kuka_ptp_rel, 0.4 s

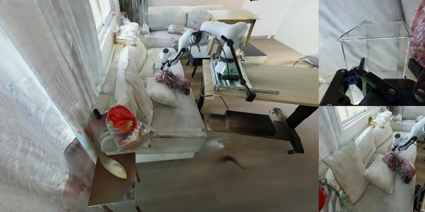R joints -36 97 5 -47 -60 156 26, 620 -431 107, 12 -46 -88, 22 88 -43, 86. Camera 385 1268 1098, 12 -70 -71, -99 -17 0

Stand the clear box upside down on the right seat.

PTP_REL {A1 -0.18, A2 1.48, A3 -0.03, A4 1.61, A5 0.11, A6 0.33, A7 -0.47}
GRIP(86.3)
